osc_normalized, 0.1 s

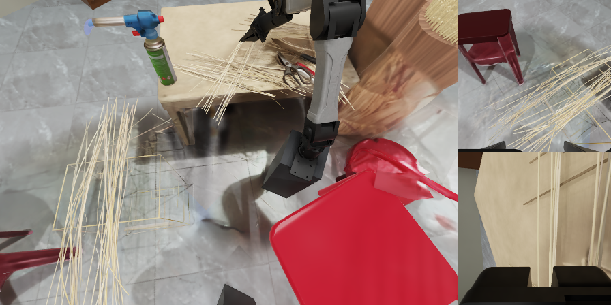R 385 -650 59, 76 -4 -65, -65 1 -76, 0. L 339 299 241, 76 -1 -65, -3 -100 -1, 74. Camera 141 29 608, 15 -35 -93, -91 -41 0

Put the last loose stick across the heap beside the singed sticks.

[0.006, 0.000, 0.007, 0.000, -0.001, 0.007, 0.46, 0.000, 0.000, 0.000, 0.000, 0.000, 0.000, -0.99]
